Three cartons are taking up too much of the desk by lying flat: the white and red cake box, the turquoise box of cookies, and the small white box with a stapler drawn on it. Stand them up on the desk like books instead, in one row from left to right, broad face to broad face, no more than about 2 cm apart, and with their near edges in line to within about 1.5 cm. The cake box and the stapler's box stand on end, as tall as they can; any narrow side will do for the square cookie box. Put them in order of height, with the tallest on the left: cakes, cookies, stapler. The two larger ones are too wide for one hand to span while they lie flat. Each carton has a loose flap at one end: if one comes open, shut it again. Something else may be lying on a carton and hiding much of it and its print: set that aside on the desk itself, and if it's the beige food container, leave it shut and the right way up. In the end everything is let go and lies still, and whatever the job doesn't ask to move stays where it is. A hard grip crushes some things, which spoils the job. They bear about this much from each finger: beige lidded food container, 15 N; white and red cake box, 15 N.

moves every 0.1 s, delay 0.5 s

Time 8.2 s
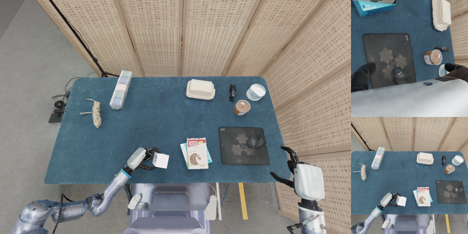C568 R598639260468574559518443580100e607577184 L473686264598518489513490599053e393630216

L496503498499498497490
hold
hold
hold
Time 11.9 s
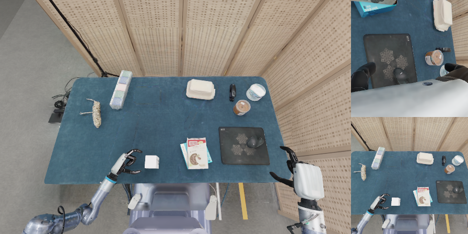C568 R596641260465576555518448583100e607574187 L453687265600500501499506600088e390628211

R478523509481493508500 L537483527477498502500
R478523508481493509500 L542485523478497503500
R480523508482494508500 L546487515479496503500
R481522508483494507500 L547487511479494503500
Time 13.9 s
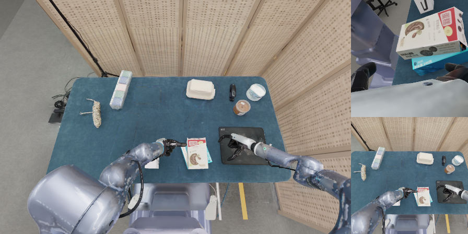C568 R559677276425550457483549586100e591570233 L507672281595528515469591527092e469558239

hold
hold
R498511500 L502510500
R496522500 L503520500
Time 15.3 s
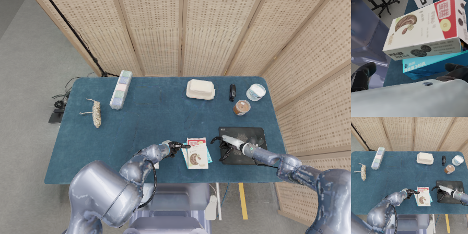C568 R550688275425549455482550585100e590579237 L514684282595528515469591526092e475569240

R493498501 L505499499
R493497501500499502500 L505498499500501499500
R494497501 L505498499
R494498501 L505498499
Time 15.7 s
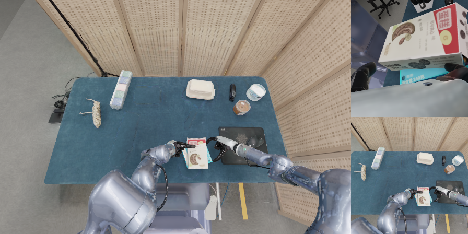C568 R546688275425549455482550585100e590579237 L518684282595528515469591526092e479571236

R494498501 L504498499
R494497501 L504498499
R494497501 L504498499
R493497501 L504499499
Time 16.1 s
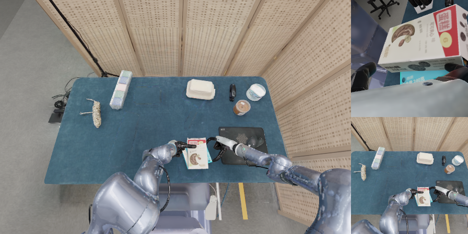C568 R545688275425549455482550584100e590579237 L519684282595529515468591526093e480572236

R493497501 L504499499
R493497501 L504499499
R494491500 L504492499500499499500
R494486500501499503500 L504486499499498498500
R494472501502498504500 L503471500498497497500
R493461501502497505500 L502461501497495497500
R492454502502496505500 L501453502497495497500
R492454500502495505500 L500452500497496497500
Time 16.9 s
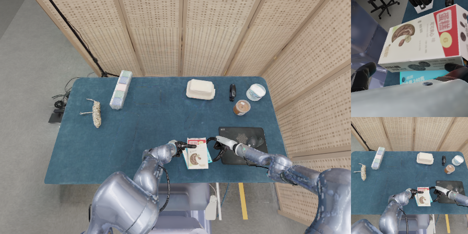C568 R546687275425549455482550585100e589576237 L519682282595528516469591526093e480569235

R488453499502495505500 L495452499497496497500
R484454499501495505500 L492453497497495497500
R479455499501495505500 L487454496497495497500
R477456498501495505500 L485455495497495496500
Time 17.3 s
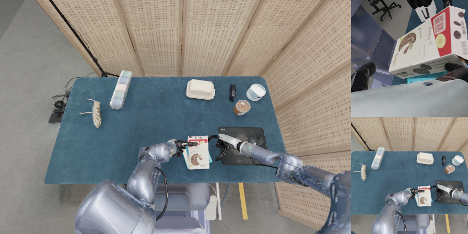C568 R546672276424546454478548585100e588567235 L519667282594525522470594519093e478559231

R472459497500494505500 L480458495497494496500
R469463497500494505500 L477462493497495496500
R463469497501494505500 L472467491496495496500
R459473496501495505500 L469471490496494496500
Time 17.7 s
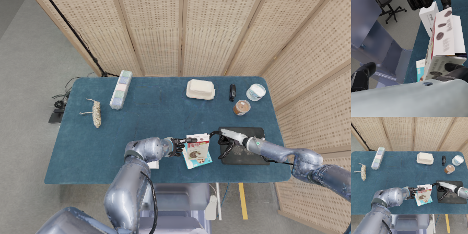C568 R542655277424543452473546585100e583555232 L514649281593523528473595513093e472547225

R456478496500495505500 L467477489497494497500
R455482497500495505500 L467481489497494497500
R453488496501495505500 L466487490497494496500
R452492496501495505500 L465491490497494496500
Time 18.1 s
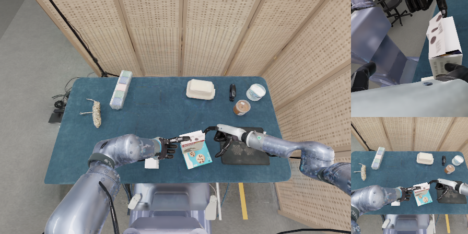C568 R533643277425541448467544583100e579548230 L504636278592521533476597506093e464537220

R450495495500495505500 L464495491497493497500
R450497494500495505500 L463497492497494497500
R450498493500496505500 L463498492497494496500
R450498493499496505500 L463498492497493496500
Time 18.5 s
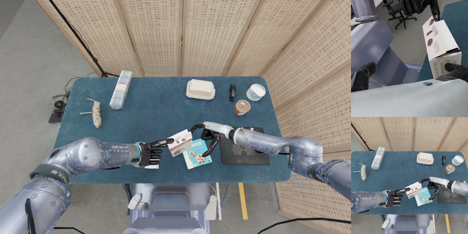C568 R515636276425538445460541582100e574545231 L488629272590519540480598499093e451530216

R449498492499496505500 L464499492497493497500
R449498492500495505500 L464499492497493497500
R449498492500496505500 L464499493497493497500
R449498492500495505500 L464498493497493496500
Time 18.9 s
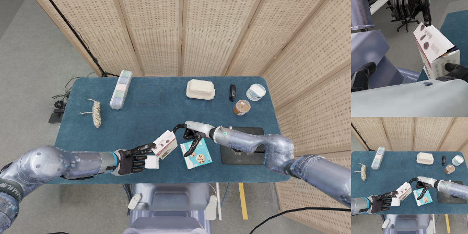C568 R499636276426535442455539581100e571547235 L474628268587518545483598493093e440527214

R449498492499496505500 L464499494497493496500
R451500492500496505500 L464500496497492497500
R455503492498498505500 L467504497497492498500
R458507492498498505500 L469507498497493497500
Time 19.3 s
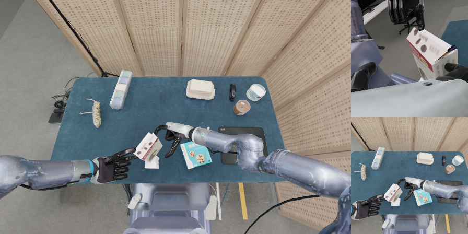C568 R481637275428533439450536579100e567552242 L460628264584518551488598487093e429526213

R464512493499497505500 L473513499497493497500
R469517493499496504500 L477518501497492497500
R477526494499496503500 L482524502497492497500
R481530494500496504500 L484529503497492497500
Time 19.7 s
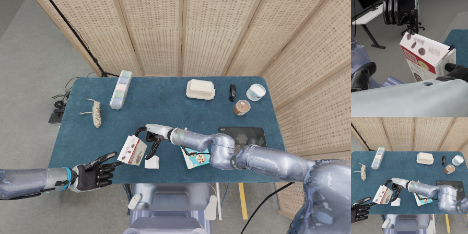C568 R461639273429529436444532576100e559561249 L445630260580517558494598479093e420528213

R488535495500496504500 L489535505497492497500
R492539496501496504500 L492540505497492497500
R496539496501496504500 L494539506497492497500
R498538495500496504500 L495538506497492498500
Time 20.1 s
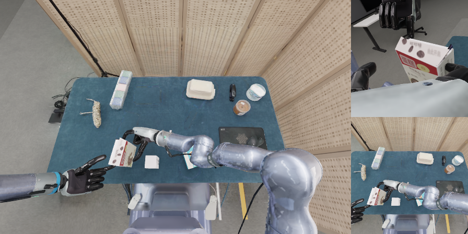C568 R450648272431525433439530574100e550571254 L436638258576517563500597474093e414533221

R500532496501496503500 L497531506498494498500
R500526495501496502500 L497525505499495499500
R499516496501497501500 L497516505500496499500
R499511495 L497510504500497500500
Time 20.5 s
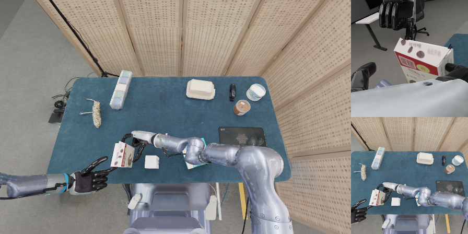C568 R447661272432522430436527572100e547585256 L434652258572517567505595470093e410542231

R499504495 L498504505
R499501495 L499501505
R499500495 L499499505
R499500495 L498499505
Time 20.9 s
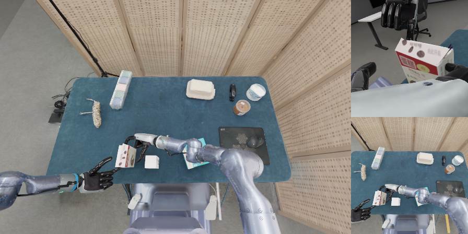C568 R448673272434522428433524570100e544596256 L434663259569518570509594468094e405551237

R499500495 L498499505
R499500495 L499499504
R499500495 L499499504
R499500495 L499499504
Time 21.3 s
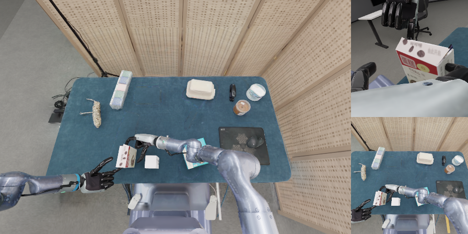C568 R448673272434522428433524570100e542597255 L433663259568518571509594467094e404553238

R498504495498497501500 L499503504500497499500
R498506495497495500500 L499506504499495498500
R498508494499493498500 L499507503498495498500
R498504494500495499500 L499504504499496499500
R498505494501497500500 L499504504
R498506494499497500500 L499505504500497500500
R499507494499497500500 L498506503
R500506493500497500500 L498504503
R500504492 L497502502
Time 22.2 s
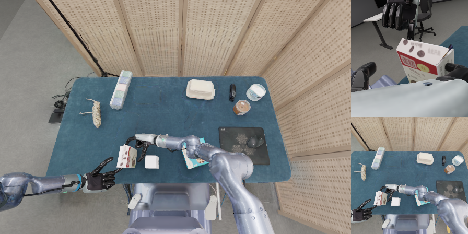C568 R448676273437521425430527566100e538599255 L433666259566518573512593466094e403555239

R501504492 L498501502
R501504492 L498501502
R500504492 L497501502
R500504492 L497501502
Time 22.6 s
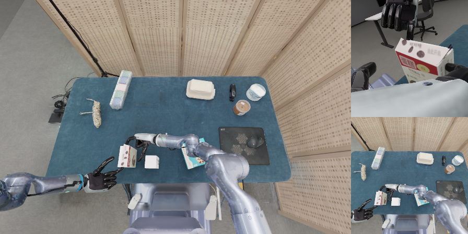C568 R447677273438520424429527565100e536600254 L434667259564518574513593466094e403556240

R501504492 L497501502
R501504492 L498501502
R500504493 L498501502
R501504497 L499501498
R502504502500500499500 L499501494499500500500
R501503507 L499500488
R500500513 L500500482
R500495510 L501496485
R500493504 L501492493
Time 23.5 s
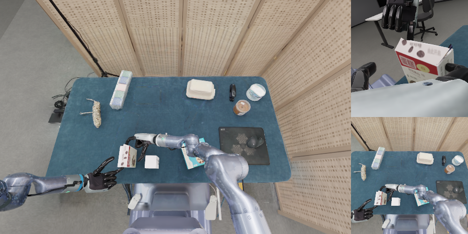C568 R447677273438520424429527565100e536601254 L433668259564518575513593466094e402556239

R503486503 L504485495
R507481504 L507480492498500499500
R527488506500503498500 L520488492494500498500
R546498505499506496500 L531498493491500498500
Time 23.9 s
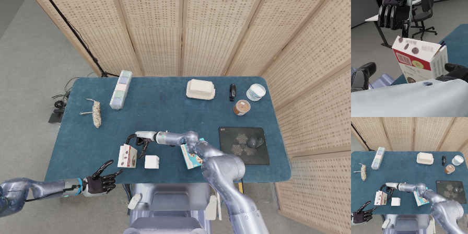C568 R447677277438520424429528565100e535600254 L433667255564519575513593466094e401554237

R556504506498509495500 L539503492490500497500
R555503505498508496500 L538503493491500498500
R555501502498507497500 L537504495492500498500
R556501500498506496500 L537504496493500499500
